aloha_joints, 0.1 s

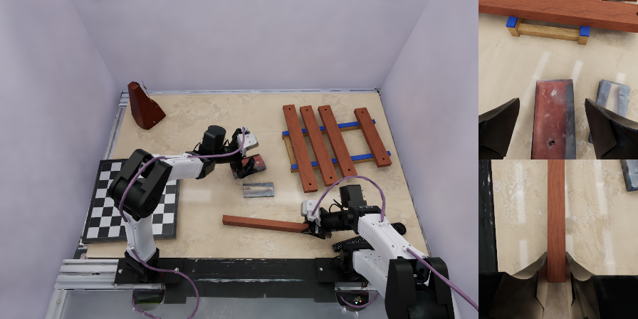R joints 2 55 13 -34 -54 -75, 128 -183 33, 11 81 -58, 99 -12 2, 20. L joints -32 111 58 22 34 22, 367 -19 77, 32 -85 -43, -94 -32 -6, 86. Camera -159 -1 963, 51 2 -86, 0 -100 -3
[-0.556, 1.930, 1.004, 0.386, 0.590, 0.391, 0.99, 0.030, 0.964, 0.231, -0.589, -0.934, -1.306, 0.23]

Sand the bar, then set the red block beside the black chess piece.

[-0.557, 1.970, 1.014, 0.373, 0.586, 0.395, 1.00, 0.019, 0.993, 0.230, -0.579, -0.952, -1.317, 0.00]
